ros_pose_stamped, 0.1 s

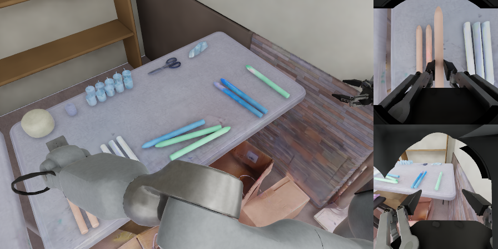R 416 -336 145, 93 25 -27, 26 -97 -2, 98. L 613 589 73, 42 1 -91, 2 -100 0, 21. Camera 125 513 834, 52 -33 -79, -54 -84 -1
right_pose: {position: {x: 0.4160, y: -0.3361, z: 0.1448}, orientation: {x: -0.791, y: -0.100, z: -0.598, w: 0.086}}
right_gripper: {position: 0.0984}
left_pose: {position: {x: 0.6129, y: 0.5890, z: 0.0729}, orientation: {x: -0.976, y: -0.011, z: -0.215, w: 0.002}}
left_gripper: {position: 0.0215}

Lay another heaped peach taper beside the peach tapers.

left_pose: {position: {x: 0.6142, y: 0.5896, z: 0.0660}, orientation: {x: -0.976, y: -0.011, z: -0.217, w: 0.002}}
left_gripper: {position: 0.0000}
